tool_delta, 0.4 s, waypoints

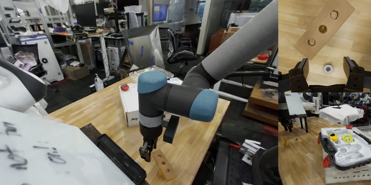R 27 437 317, 0 100 0, -43 0 -90, 51. Camera 559, -2 50 86, 100 4 0

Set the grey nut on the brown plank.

R460505519500500433498
